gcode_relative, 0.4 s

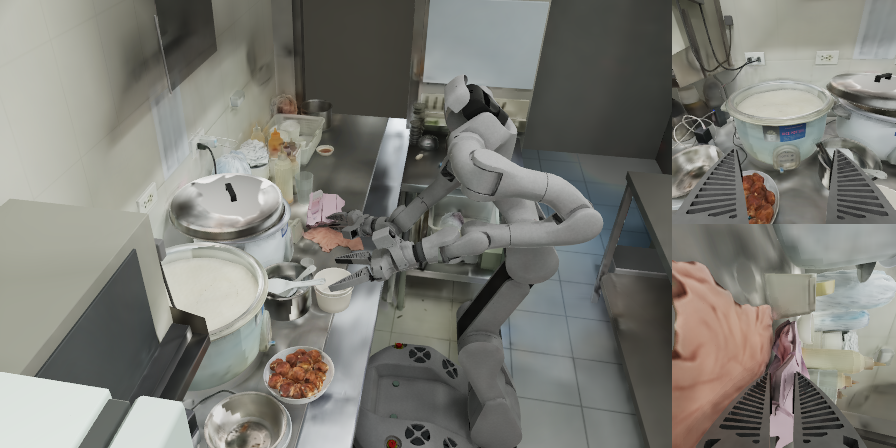R 451 -405 50, 79 -51 -34, 28 -18 94, 29. L 330 267 333, 92 2 -39, 1 -100 -3, 119. Camera 134 1563 1402, 12 -82 -56, -99 -15 0

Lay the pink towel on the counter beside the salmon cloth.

T1 G91 G1 X-2.0 Y-2.2 Z20.5 A-2.3 B-3.5 C0.0 S25.5
